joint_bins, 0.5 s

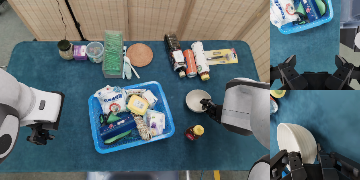R joints 3 18 -18 -142 87 149 -92, 469 -339 34, 37 35 -86, -63 -58 -51, 7. L joints 1 -41 0 -154 -1 113 45, 325 250 300, -1 -1 -100, -100 0 1, 85. Camera 226 -16 842, 38 2 -93, 5 -100 0

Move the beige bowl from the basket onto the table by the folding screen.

128 128 128 128 127 127 129 141 128 128 128 128 128 128 128 255
